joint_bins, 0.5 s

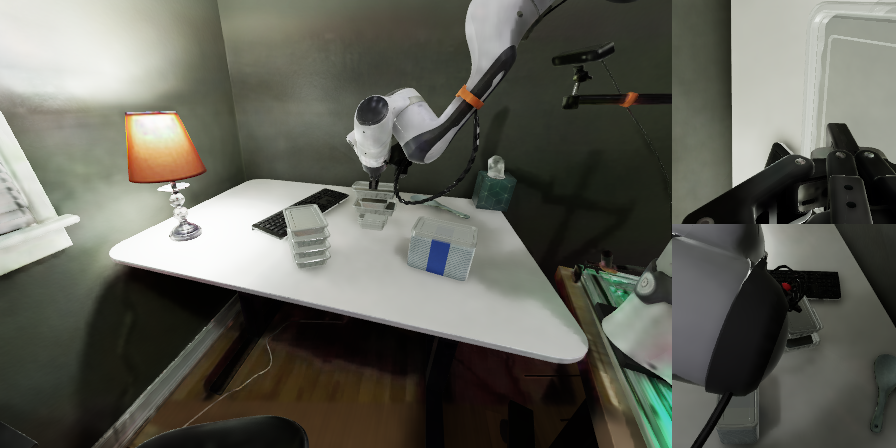R joints -42 29 28 -114 -90 131 34, 613 -292 155, 20 -72 -67, -19 64 -75, 0. Camera 323 506 414, 43 -78 -45, -87 -48 0

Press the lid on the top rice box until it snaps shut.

130 133 126 130 124 128 132 0
